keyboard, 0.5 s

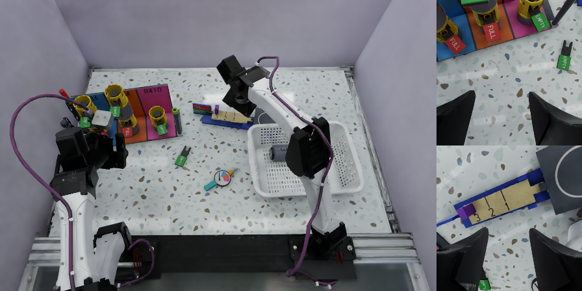R 75 837 619, 16 86 49, 82 16 -55, 50. L -308 769 413, 10 58 81, 99 0 -13, 69. Camera 967, 0 87 49, 100 0 0

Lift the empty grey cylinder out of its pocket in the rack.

R> d47 r4 s34 k4 e7 j6 z13 L> d49 f23 w46 i2 e3
